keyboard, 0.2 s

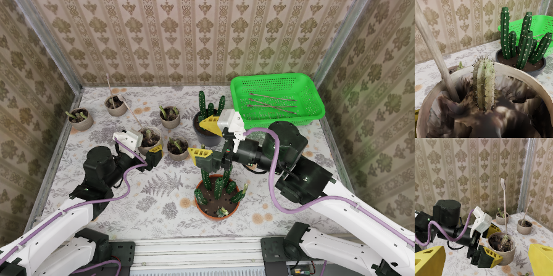R -12 448 285, -94 4 35, 35 0 94, 69. L -181 643 392, 51 22 83, 86 -1 -52, 83. Camera 840, 1 84 54, 100 -2 0

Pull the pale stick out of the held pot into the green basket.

L> d9 r8 s13 e5 x11
